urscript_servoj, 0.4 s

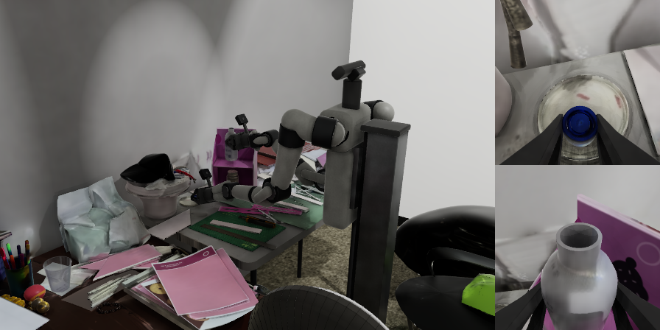R joints 16 -21 -18 -127 -28 47 8, 578 -117 249, 95 -18 -26, -19 -98 0, 53. L joints -7 -4 -16 -69 -6 12 9, 636 65 33, 92 -8 -39, -15 -97 -17, 28. Camera -665 1463 871, 56 -76 -34, -81 -59 0
servoj([0.2759, -0.3697, -0.3113, -2.2149, -0.4912, 0.8122, 0.1340]) # right
rq_move(104) # right
servoj([-0.1306, -0.0757, -0.2734, -1.1990, -0.0994, 0.2050, 0.1653]) # left
rq_move(176) # left

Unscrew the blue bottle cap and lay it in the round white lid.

servoj([0.3106, -0.3976, -0.3023, -2.1998, -0.5343, 0.7717, 0.0931]) # right
rq_move(218) # right
servoj([-0.1503, -0.1508, -0.1858, -1.1230, -0.1979, 0.1679, 0.1100]) # left
rq_move(255) # left
